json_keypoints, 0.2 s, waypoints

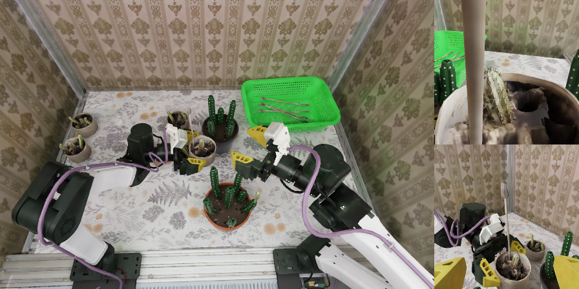R 214 -91 358, 60 80 -5, 80 -60 0, 69. L 300 15 188, 12 -99 -11, -99 -13 8, 83. Camera -91 -12 840, 54 -3 -84, -3 -100 2
{"right": {"points": [142.2, -187.0, 363.9, 178.9, -64.5, 358.1, 250.0, -118.2, 358.2]}, "left": {"points": [286.1, 133.9, 200.8, 249.1, 8.9, 192.4, 351.3, 22.0, 183.7]}}

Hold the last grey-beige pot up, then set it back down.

{"right": {"points": [142.2, -187.0, 363.7, 178.3, -64.1, 358.2, 250.5, -118.6, 358.4]}, "left": {"points": [280.5, 130.6, 222.4, 242.8, 7.8, 215.6, 335.1, 14.4, 215.3]}}
